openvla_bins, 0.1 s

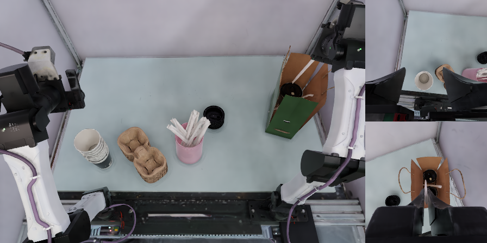R 408 -206 747, 25 -40 88, 95 29 -13, 6. L -325 -74 692, -7 -47 88, 100 -9 3, 83. Camera 957, -3 -50 -86

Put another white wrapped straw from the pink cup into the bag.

129 131 139 124 126 129 13 128 128 128 128 128 128 255
